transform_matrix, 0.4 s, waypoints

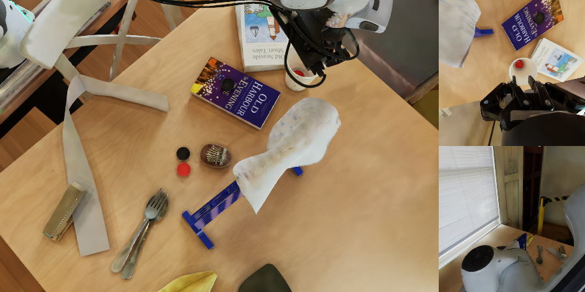R 579 403 144, 2 1 -100, -93 37 -1, 39. Camera 687 -45 941, -16 20 -97, 77 64 0
matrix: -0.372 -0.928 0.016 0.579 -0.928 0.372 0.008 0.403 -0.014 -0.012 -1.000 0.144; gripper: 0.039

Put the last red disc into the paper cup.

matrix: -0.301 -0.953 -0.010 0.527 -0.953 0.302 -0.006 0.341 0.009 0.008 -1.000 0.165
